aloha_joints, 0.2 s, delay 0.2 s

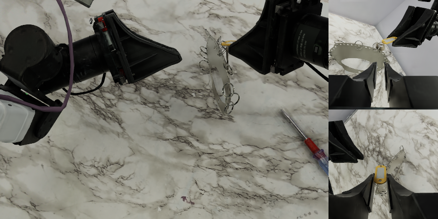R joints 23 125 120 -32 -41 -1, 482 10 215, 31 83 -46, 77 -51 -39, 21. L joints -9 111 48 73 39 -58, 443 108 185, 66 -74 13, -53 -35 77, 12. Camera 134 -4 755, 36 14 -92, 37 -93 0
[-0.163, 1.937, 0.843, 1.271, 0.680, -1.005, 0.15, 0.398, 2.190, 2.093, -0.559, -0.708, -0.024, 0.24]

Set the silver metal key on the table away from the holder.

[-0.121, 1.973, 0.986, 1.219, 0.918, -0.809, 0.14, 0.393, 2.238, 2.209, -0.669, -0.789, -0.111, 0.00]
